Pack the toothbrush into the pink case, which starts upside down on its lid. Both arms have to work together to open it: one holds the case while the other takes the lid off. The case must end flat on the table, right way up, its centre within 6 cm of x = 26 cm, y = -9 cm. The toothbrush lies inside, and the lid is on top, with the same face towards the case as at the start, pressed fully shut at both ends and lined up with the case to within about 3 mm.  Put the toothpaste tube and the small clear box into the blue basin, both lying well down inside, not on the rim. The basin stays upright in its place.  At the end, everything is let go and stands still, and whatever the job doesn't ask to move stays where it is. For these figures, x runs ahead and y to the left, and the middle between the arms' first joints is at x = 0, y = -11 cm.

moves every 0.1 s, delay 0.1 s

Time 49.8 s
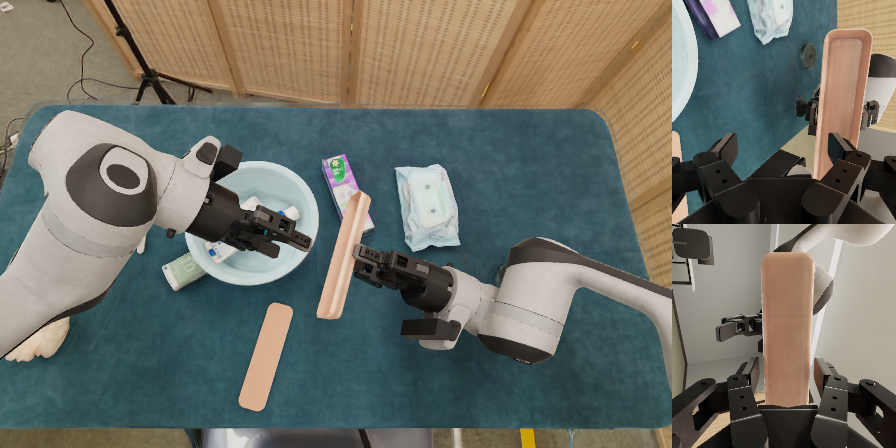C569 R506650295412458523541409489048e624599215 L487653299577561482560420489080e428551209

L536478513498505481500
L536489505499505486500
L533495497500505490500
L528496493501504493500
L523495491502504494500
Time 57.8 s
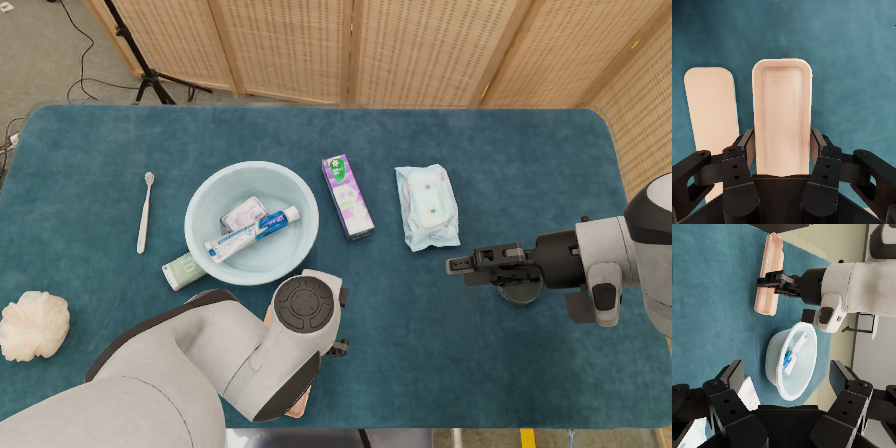C569 R545655289417555500445417500076e579553191 L490707268497600496597502475048e448555214

R500497499 L513509502505500498490
R501497500 L513507503504500497490
R501498500 L513506503504500497490
R500498501 L514504502504500497490
R499498501 L513503502504500497490
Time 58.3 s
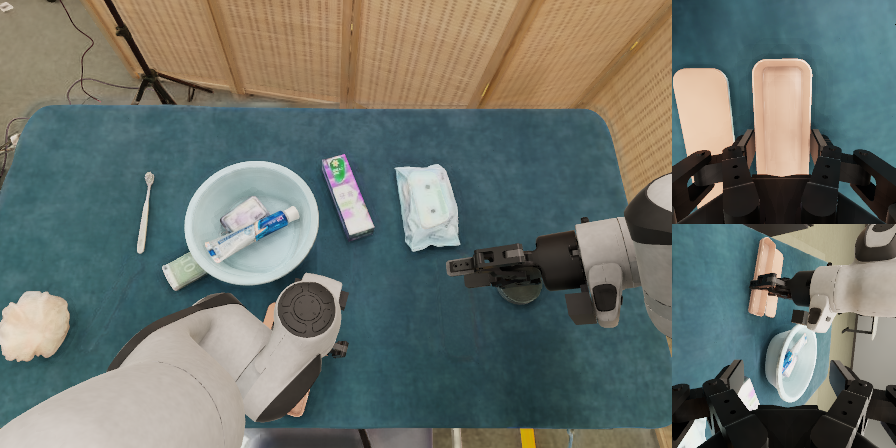C569 R546655289416555499445416500076e579553191 L489712268496600497597503474048e452557218

R499498501 L513503502504500497490
R499498501 L512504501504500497490
R499498501 L512505501504500497490
R499498501 L512504500503500497490
L511504500503500498490
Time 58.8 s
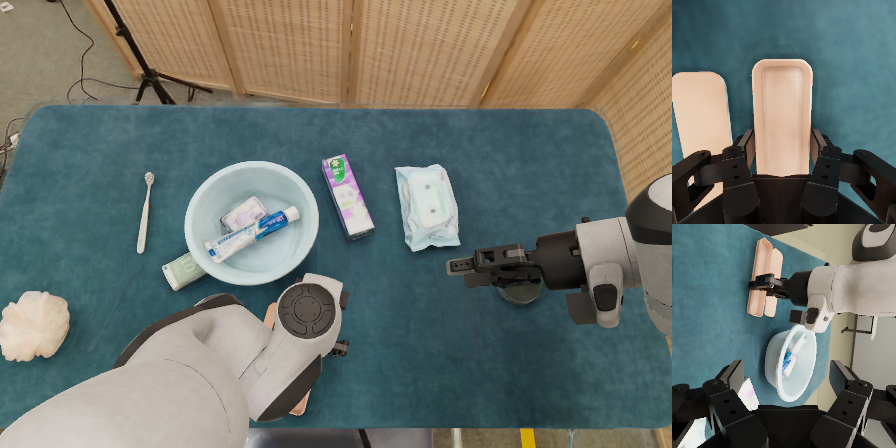C569 R546655289416555499445416500076e579553191 L490713269496600498597503474048e453557218

L511503499503500498490
L511503499503500498490
L511503499503500498490
L510503499503500498490
L508502499
